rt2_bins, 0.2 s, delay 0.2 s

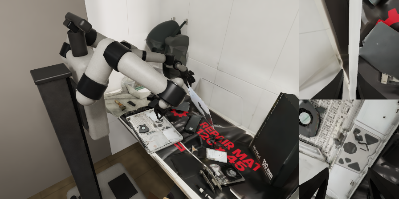R 351 -90 105, -3 16 -99, 95 32 3, 54. L 643 -19 175, 31 -24 -92, -87 31 -38, 15. Camera -199 -740 802, 48 67 -56, 81 -58 0

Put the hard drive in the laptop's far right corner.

0 135 106 128 124 125 134 95 128 128 128 128 128 128 212
